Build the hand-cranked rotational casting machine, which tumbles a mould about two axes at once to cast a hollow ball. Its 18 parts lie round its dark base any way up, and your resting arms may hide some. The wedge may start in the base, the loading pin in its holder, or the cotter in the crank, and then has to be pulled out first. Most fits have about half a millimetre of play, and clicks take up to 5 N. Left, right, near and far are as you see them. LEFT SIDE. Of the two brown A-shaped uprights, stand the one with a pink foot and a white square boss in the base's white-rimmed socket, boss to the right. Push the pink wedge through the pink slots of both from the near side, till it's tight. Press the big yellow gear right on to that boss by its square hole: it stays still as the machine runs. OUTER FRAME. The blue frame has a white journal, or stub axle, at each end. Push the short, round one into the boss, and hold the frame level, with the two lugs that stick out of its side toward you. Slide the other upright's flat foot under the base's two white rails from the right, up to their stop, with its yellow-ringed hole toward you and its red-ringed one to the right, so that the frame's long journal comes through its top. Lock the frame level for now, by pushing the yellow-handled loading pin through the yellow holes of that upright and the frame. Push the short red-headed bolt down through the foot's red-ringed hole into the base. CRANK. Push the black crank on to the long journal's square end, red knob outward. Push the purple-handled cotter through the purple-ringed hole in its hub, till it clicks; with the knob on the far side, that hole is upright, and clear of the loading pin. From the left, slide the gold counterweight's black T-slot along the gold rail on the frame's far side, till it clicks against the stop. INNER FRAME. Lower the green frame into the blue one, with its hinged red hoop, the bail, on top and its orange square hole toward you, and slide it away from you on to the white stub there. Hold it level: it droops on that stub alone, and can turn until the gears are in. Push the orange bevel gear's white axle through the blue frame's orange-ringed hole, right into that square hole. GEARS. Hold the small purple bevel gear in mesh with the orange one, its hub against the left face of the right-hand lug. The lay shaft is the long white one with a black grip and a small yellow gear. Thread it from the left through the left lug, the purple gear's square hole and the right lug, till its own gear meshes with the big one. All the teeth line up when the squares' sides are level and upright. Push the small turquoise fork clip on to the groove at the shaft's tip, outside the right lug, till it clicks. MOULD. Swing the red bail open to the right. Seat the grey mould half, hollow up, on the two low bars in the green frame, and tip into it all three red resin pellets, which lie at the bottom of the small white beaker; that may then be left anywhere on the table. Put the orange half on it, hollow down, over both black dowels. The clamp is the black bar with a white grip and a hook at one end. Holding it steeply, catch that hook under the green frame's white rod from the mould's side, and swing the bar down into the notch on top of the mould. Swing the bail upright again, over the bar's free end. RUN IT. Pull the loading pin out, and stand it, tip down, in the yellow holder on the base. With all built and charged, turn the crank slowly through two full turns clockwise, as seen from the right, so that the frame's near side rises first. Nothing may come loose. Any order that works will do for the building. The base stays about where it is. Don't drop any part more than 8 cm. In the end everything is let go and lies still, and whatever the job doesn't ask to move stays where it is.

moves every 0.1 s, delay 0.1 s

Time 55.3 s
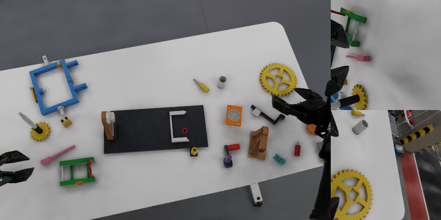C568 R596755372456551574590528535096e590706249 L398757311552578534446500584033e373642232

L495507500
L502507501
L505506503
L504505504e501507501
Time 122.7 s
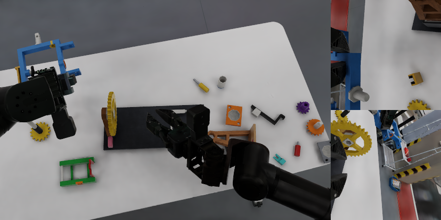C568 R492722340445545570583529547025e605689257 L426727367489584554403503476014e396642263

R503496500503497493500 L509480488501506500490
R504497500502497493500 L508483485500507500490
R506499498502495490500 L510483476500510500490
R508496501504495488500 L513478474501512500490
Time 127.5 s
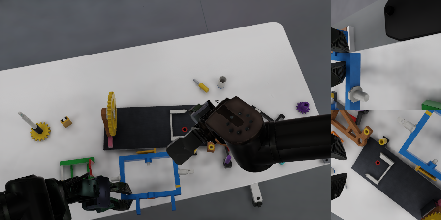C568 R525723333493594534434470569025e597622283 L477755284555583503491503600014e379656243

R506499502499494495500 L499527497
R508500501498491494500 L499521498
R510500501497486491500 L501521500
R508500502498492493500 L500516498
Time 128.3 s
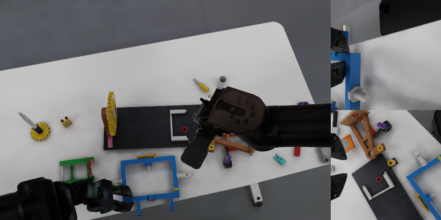C568 R531725332504597525411492545025e594617282 L476768284555583502491504600014e382663246

R511502502495486491500
R510501503496488493500
R508501502496490495500
R508501502496491495500
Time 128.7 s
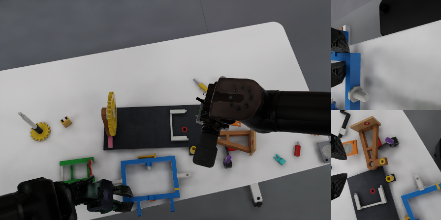C568 R535726332510598518404505526025e591615284 L476768284555583502491504600014e382663246

R508502501496490495500
R508503501496489494500e494504505
R505502501497494496500
hold
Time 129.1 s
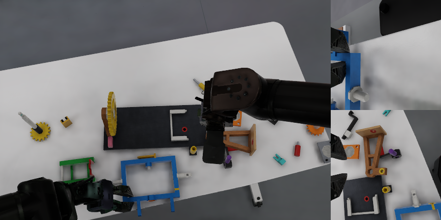C568 R538727332515598514402514512025e589615285 L476768284555583502491504600014e382663246

hold
hold
hold
R504502500497492497500
R509504499493486494500
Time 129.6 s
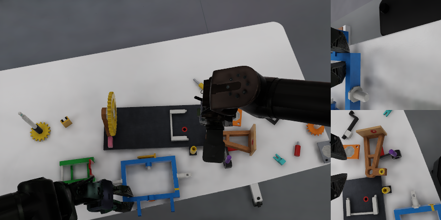C568 R538727331516598513402515509025e588616286 L476768284555583502491504600014e382663246

R511506500492484493500
R510507501492484494500
R510508500491484494500
R510508501491484494500
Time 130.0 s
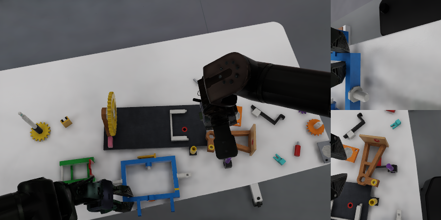C568 R542729331523597506404524483025e581617289 L476768284555583502491504600014e382663246

R509509500490485495500
R508509500490485495500
R507511501490484495500
R506512500490484496500e479524512
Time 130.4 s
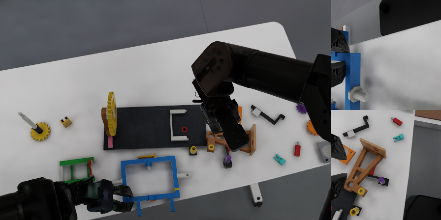C568 R546732330530595498413527458025e572622294 L476768284555583502491504600014e382663246

R505512500489485496500e479528511
R503513499488485497500
R502514499488485498500
R502515498488486498500
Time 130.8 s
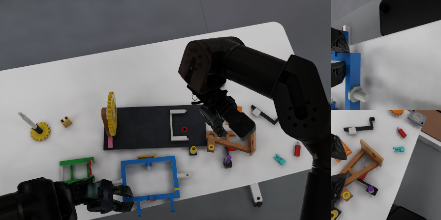C568 R550737330538592492428524434025e563632298 L476768284555583502491504600014e382663246

R500516497487486499500
R498517496487486499500
R504514498486483498500e471500500
R507515499485481497500e472499500
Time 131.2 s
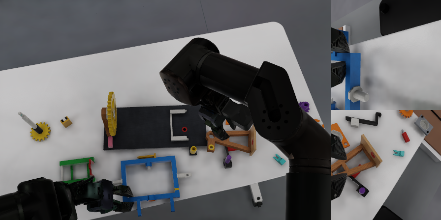C568 R551743329541590484441513420025e554639299 L476768284555583502491504600014e382663246

R509517499483480497500e474501499
R512517498482480497500e477505499
R514517496484483497500
R514515496488488498500
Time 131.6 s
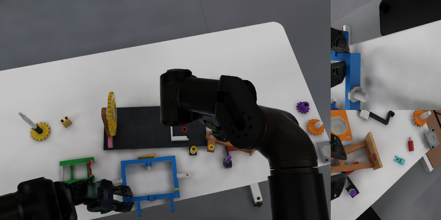C568 R553749329548585476463495407025e545641299 L476768284555583502491504600014e382663246

R510513497491491499500
R507506499496495499500
R505505498e510508501
R504506498e513510501
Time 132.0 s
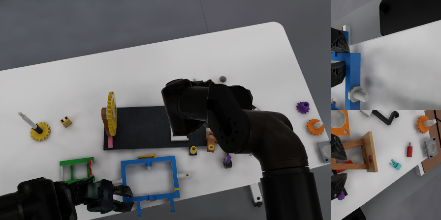C568 R556753329552581473473486405025e543644299 L476768284555583502491504600014e382663246

R502509493
R503507495
R505506498
R505506498
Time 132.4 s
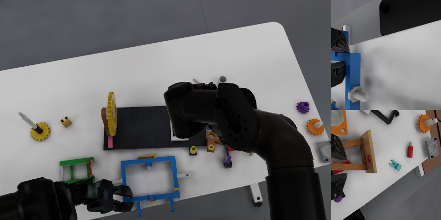C568 R558756327552581473473486405025e547646299 L476768284555583502491504600014e382663246

R503504498
R501502499e506505500
Re506504500
R499501497
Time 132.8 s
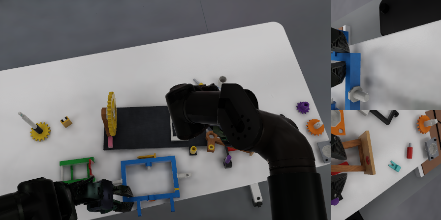C568 R559757327552581474473486405025e548648299 L476768284555583502491504600014e382663246

hold
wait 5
L499501500
L499503501
L499504501
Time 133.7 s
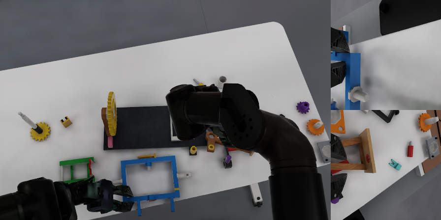C568 R559757327552581473473486405025e548648299 L476769284555583502491504600014e383663246

L500504500
L500504500
L499505500
L499505500
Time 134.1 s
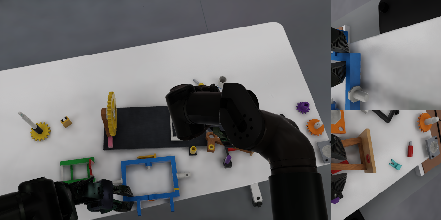C568 R559757327552581473473486405025e549648299 L476770284555583502491504600014e383664246

L499505500
L500500500
L500500500500500500490
hold
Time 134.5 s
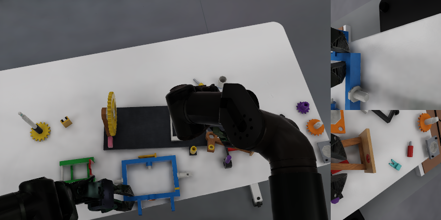C568 R559757327552581473473486405025e549648299 L477770284556583502492504600014e383664246

hold
hold
hold
L499500500500500500514
L499500500500500500508
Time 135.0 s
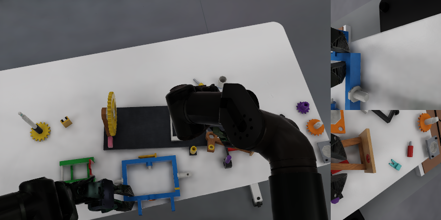C568 R559757327552581473473486405025e549648299 L477770284556583502492503600015e383664246

L500501500500500500506
hold
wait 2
L497495500
L493490500
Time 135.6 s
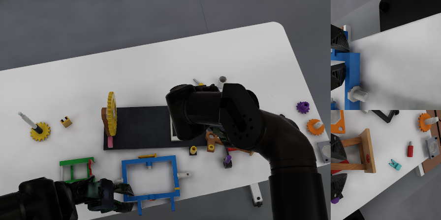C568 R559757327552581473473486405025e549648299 L476770284556583502492504600021e383664246

L491486501
L491486500
L489482500
L486479500
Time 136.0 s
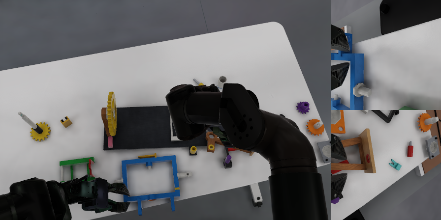C568 R559757327552581473473486405025e549648299 L473765284556583502492504600021e380661243

L489483502
L492488501
L497494500
L499498501
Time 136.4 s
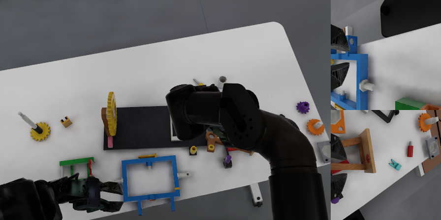C568 R559757327552581473473486405025e549648299 L469760284556583502491504600021e377657239

hold
hold
L500485500500500501512
L500472500500500502512
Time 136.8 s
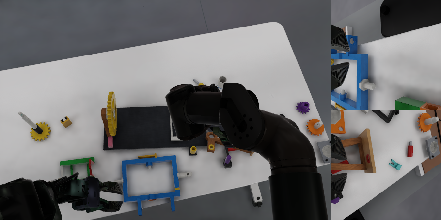C568 R559757327552581473473486405025e549648299 L469759284556583502491504600022e378656239

L510473503500501509509
L518483504500501516500
L525488503501503518500
L522493503500503519500
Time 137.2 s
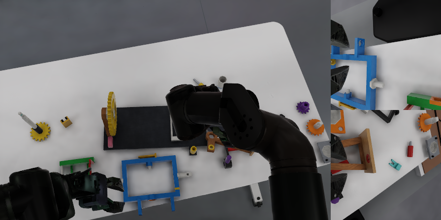C568 R559757327552581473473486405025e549648299 L472752284541591500490505599032e384652249

L521495504499503519500
L522495507500502519500
L521499506500501517500
L520503504500501513500
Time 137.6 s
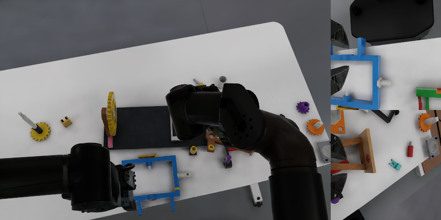C568 R559757327552581473473486405025e549648299 L479750285513599497492504600032e406650270

L515506502499501511500
L508503501499500506500e531485511
L503505501e514483505
L495507505
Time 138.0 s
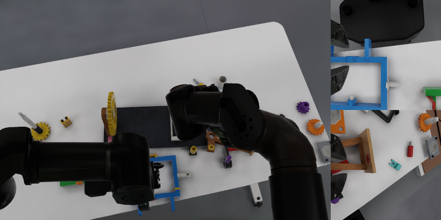C568 R559757327552581473473486405025e549648299 L485752285502600495492505600032e422649278

L498508501
L500507500
L500508500
L500508500e504498501
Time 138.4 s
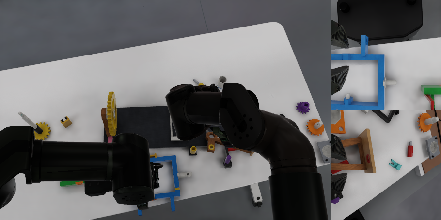C568 R559757327552581473473486405025e549648299 L484755286501600496492504600032e423648278

L500505499e504496501
L499501500
hold
hold
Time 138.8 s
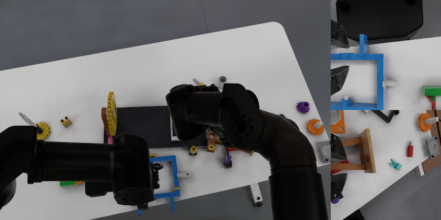C568 R559757327552581473473486405025e549648299 L484757286501600496492504600032e424648278

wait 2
L500508500
L500515500
L500520498
L500519497
L500512498
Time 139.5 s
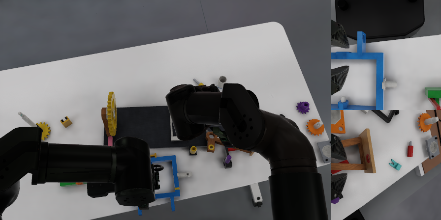C568 R559757327552581473473486405025e549648299 L484762286501600496492504600032e425651278

L500510498
L500510499
L499509498
L500507499
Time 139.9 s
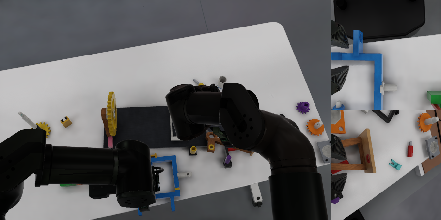C568 R559757327552581473473486405025e549648299 L484766285501600496492504600032e426653278

L501507500
L500508499e499512498
L500507499e498512498
L501506498
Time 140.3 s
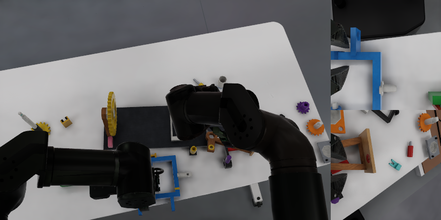C568 R559757327552581473473486405025e549648299 L484769285501600496492504600032e426656278

L500505500
L500503500
L500502499
L500501499500500500472
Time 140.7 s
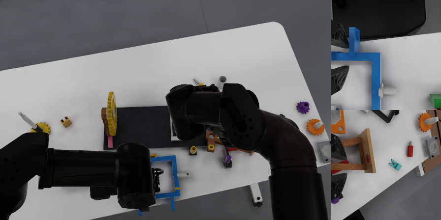C568 R559757327552581473473486405025e549648299 L484770285501600496492504600032e426658278

L500501499500500500472
L500500499501500500480
L500500500501500500492
L500500500500501500492
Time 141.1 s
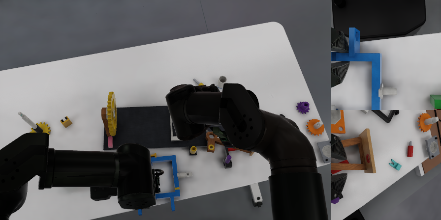C568 R559757327552581473473486405025e549648299 L484770285501600496491504600014e426658277

L500500500500500500492
hold
hold
hold
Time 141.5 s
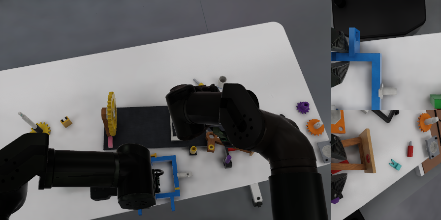C568 R559757327552581473473486405025e549648299 L484770285501600497492504600014e426658277

hold
R506508497499501499500
R510514494498502499500
R511516492497502498500
R507509496
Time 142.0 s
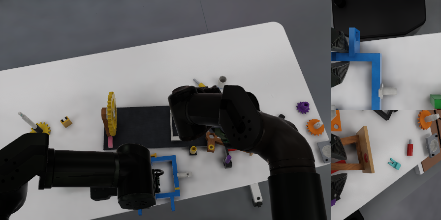C568 R561760326552580471471484406025e549651299 L484770285501600497492504600014e426658277

R505508497
R504509497
R504508496e509508499
R503507497e510508499
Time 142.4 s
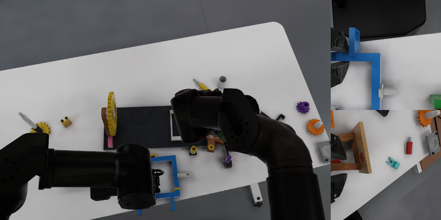C568 R563763325553579470470484406025e549654299 L484770285501600497491504600014e426658277

R502508495
R503508495
R503506497
R503505498
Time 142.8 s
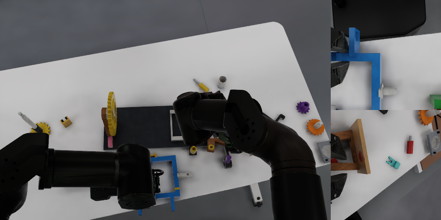C568 R565766324553579470470484406025e551656299 L484770285501600497491504600014e426658277

R502505498
R502504499
R500502499
R500501500500500501475
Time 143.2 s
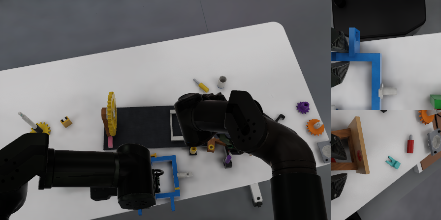C568 R565767323553579469470484406025e552657298 L484770285501600497491504600014e426658277

R500501500500500501475
R500501500500500500483
R499501500500500500487
R500500500500500500487
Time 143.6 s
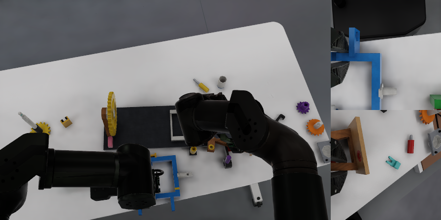C568 R565767323553579470470484406014e553657298 L484770285501600497491504600014e425658277

R500500499500500500487
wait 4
R500486500 L500486500
R500473500 L500472500
R500463504501500505490 L503455506
R500462503500500510490 L503445510501501500490
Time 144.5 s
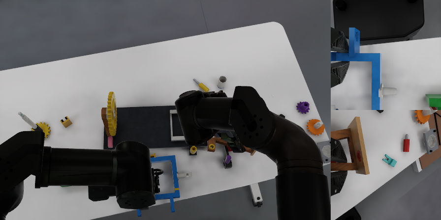C568 R565761322551580469470482406014e555651299 L484763284500600495491505599014e425654278

R499471505501501512490 L504449513
R496481505501501512490 L503457512502502499490e500460500
R496486504500500513490 L502462509e501460498
R497491504500500508490 L499475508
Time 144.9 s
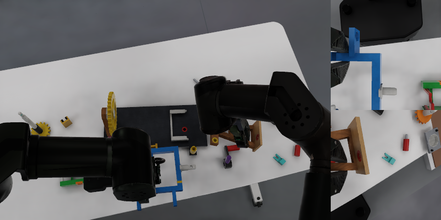C568 R564751323537587468473477406014e568639298 L485745287501600496493504600014e424641278

R498492505501501507490 L501476510
R495492504501500511490 L502470510
R496489505501501513490 L504463517502501500490
R497492504501501507490 L503476514e505472495
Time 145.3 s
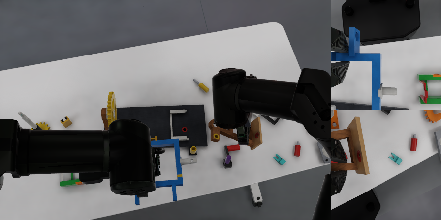C568 R563748324524591468476473407014e577635296 L485734290501600496494504600014e424632277

R496495505501500507490 L504481519e507474495
R493496506501500511490 L502481526501501501490
R495494507501501512490 L505477534
R497495505501500507490 L504486521
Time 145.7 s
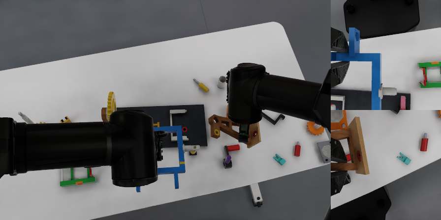C568 R561746325511594468479470407014e584634293 L486726298500600497495503600014e427623276

R496496505501500507490 L504494524502500500490
R493497506501500511490 L505498530
R494497507502501512490 L506496538502500500490
R497497505502501507490 L503497525
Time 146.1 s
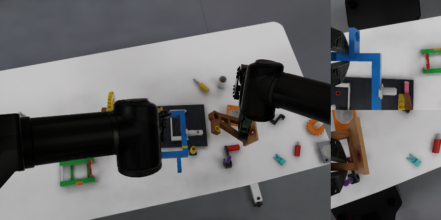C568 R558745327498595468483468407014e590634290 L489723309501600498496502600014e431621276

R496498505501500507490 L503500525
R493498506502499511490 L505503531
R495499507502501512490 L506504538501501500490e515515506
R498500504501501507490 L503503523e506515505
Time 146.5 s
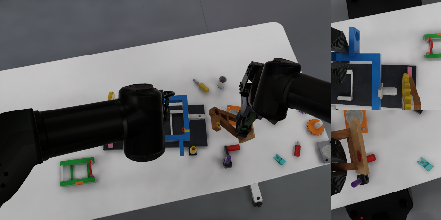C568 R556745329485594470488468406014e596635287 L490724321500600499497501600014e436623277

R496500504501500508490 L502515514
R492499506502500512490 L500526514
R495500506502501512490 L497529515
R493500506503501514490 L494525508
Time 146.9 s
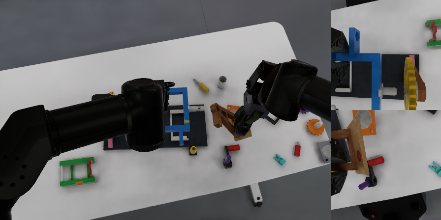C568 R553744331472592472492469405014e600638284 L490731329501600500497500600014e439630279

R490500508504501517490 L494522502
R491502509504502518490 L495513500e492516502
R491503509504502518490 L498503501e493513501
R491504509504502517490 L503499498
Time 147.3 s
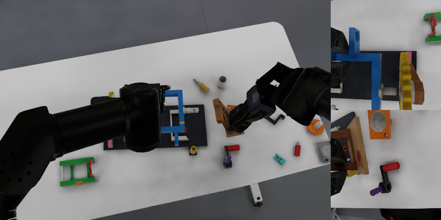C568 R548744334449583477499472404014e605644280 L488738330500600500497500600014e438636280

R491506509504502517490 L503499499
R495505505502501510490
R498508503502501507490
R493505505503501509490 Le496507500
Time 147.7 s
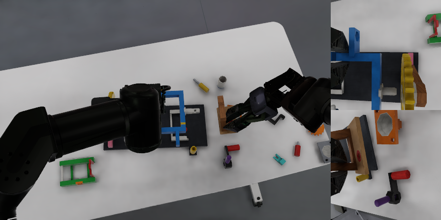C568 R545746337433572482501477403014e606651279 L488738329501600499497501600014e437638280

R496509503502501508490 Le495509500
R496508502502501506490 L502501497
R497505502502500504490
R497505503501500504490
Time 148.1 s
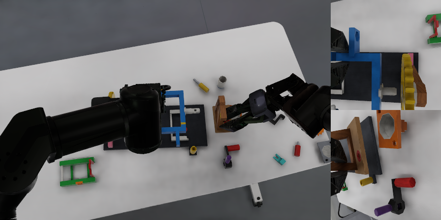C568 R543748338426565485503480402014e605657279 L488738329501600499497501600014e437639280

R496505503501500505490
R496507502502500505490
R499505501 Le496509500
R500503500 Le496509500
